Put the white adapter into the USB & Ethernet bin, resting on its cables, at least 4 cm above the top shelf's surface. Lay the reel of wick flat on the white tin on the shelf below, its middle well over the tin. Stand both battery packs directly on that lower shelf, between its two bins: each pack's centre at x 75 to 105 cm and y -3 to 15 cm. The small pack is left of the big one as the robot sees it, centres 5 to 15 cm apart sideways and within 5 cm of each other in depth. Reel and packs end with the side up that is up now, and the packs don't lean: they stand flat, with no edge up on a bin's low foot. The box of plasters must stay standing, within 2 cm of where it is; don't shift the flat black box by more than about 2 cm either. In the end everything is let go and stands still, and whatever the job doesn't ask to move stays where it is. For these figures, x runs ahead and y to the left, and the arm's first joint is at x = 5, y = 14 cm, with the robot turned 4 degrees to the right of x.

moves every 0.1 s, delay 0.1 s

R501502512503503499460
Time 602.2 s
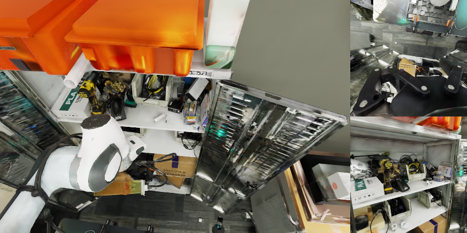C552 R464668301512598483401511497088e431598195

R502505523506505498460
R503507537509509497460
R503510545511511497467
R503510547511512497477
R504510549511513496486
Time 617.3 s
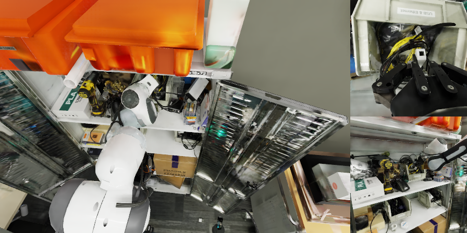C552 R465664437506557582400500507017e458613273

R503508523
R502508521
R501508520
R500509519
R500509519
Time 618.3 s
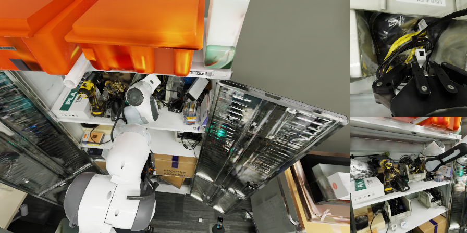C552 R466665443504555583400499506017e460619279

R501511510499499499516
R501509509499499499516
R501507508500500499516
R501504506500500499508
R501501504
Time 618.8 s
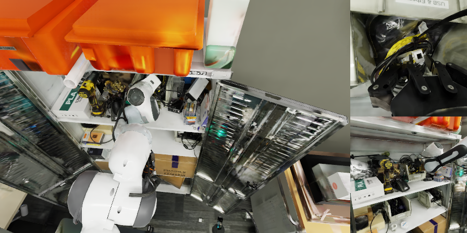C552 R466668445504556583400499505033e461621280

R502500501
R503500499
R502500498
R502500498
R501500498
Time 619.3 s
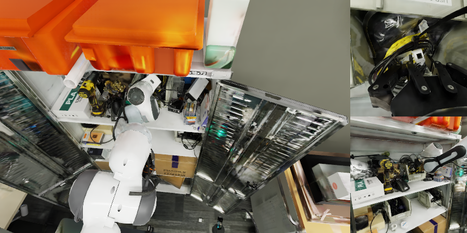C552 R466668446504556583400500505033e460621281

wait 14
R500496491
R499492484
R499488471499502501500
R497484460498503502500
R494487466498503503500
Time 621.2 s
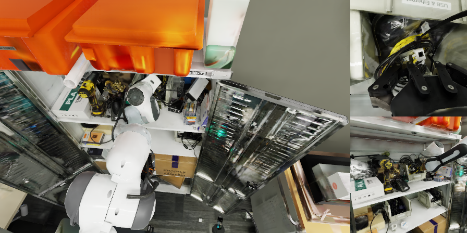C552 R468666440506557582400502506033e459617277

R493489460497505504500
R493493456496507505500
R493496456495508505500
R499498452493510505500
R505500450491512505500
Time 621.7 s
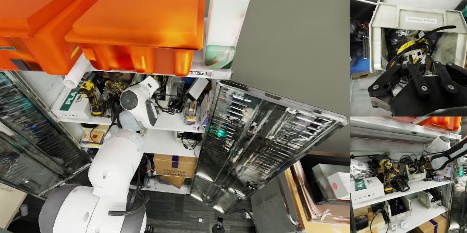C552 R468663427511561578401502512033e455607266

R509501448490512505500
R515501451491511505540
R520501454491510505540
R522502458491508504540
R526503466493504504533
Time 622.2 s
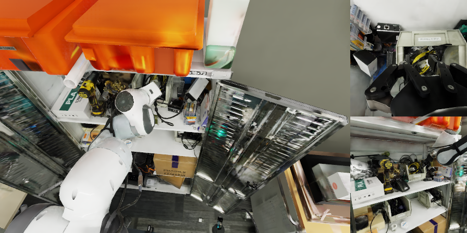C552 R478664409520572567404501527053e449600255

R528502473494501503524
R531503479496499503515
R533502486498497502506
R534501492499495502500
R535501495500494502500
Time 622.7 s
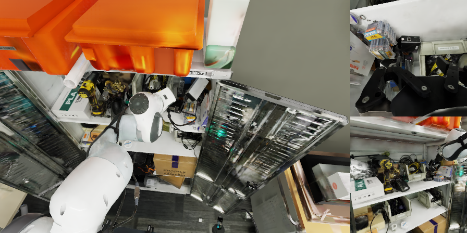C552 R494666398520576561404502529078e448598250

R521499501501495502500
R522500506502494502500
R524501510503494502500
R529502512503493503500
R525501514503494503500
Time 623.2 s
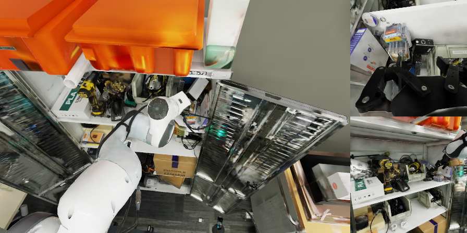C552 R507668394518577561403502525078e451598250

R522501520503495503500
R516501525502496503500
R513501527502497503500
R512501526502497503500
R512501524502498502500
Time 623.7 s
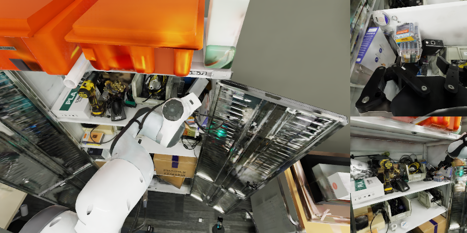C552 R514670396516577561403501523078e456600252

R512501522502498501500
R511501521502498501500
R509500520
R509500520
R509500519
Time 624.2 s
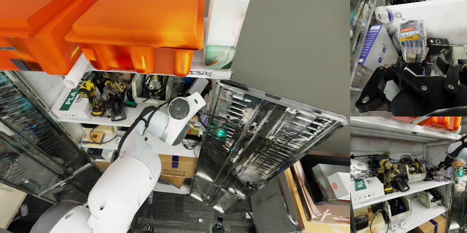C552 R518671398515577562403500523078e459602254

R506499518
R504499517
R502498516
R501498515
R500498514
